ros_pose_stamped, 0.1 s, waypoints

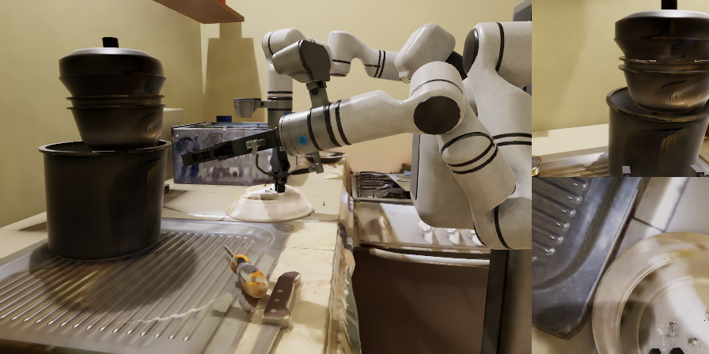R 374 -21 62, 0 0 -100, 44 -90 0, 15. L 430 327 182, 94 -25 -25, -25 -97 1, 62. Camera 213 907 262, 20 -96 -18, -98 -20 -1
right_pose: {position: {x: 0.3739, y: -0.0205, z: 0.0621}, orientation: {x: -0.975, y: -0.223, z: 0.001, w: 0.002}}
right_gripper: {position: 0.0150}
left_pose: {position: {x: 0.4296, y: 0.3270, z: 0.1820}, orientation: {x: 0.783, y: -0.098, z: 0.609, w: 0.083}}
left_gripper: {position: 0.0620}

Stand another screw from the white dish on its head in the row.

right_pose: {position: {x: 0.3739, y: -0.0205, z: 0.0621}, orientation: {x: -0.975, y: -0.221, z: -0.001, w: 0.000}}
right_gripper: {position: 0.0142}
